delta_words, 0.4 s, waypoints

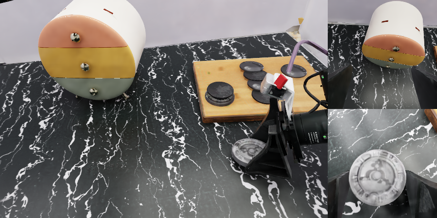R 157 398 293, -85 46 26, 36 15 92, 77. L -261 90 357, -4 18 98, 99 -13 6, 89. Camera 433, -4 68 73, 100 6 0

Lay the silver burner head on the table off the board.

R left 10 down 6 away 18 tipaway 9 ccw 3 tipleft 3 close 17 L right 0
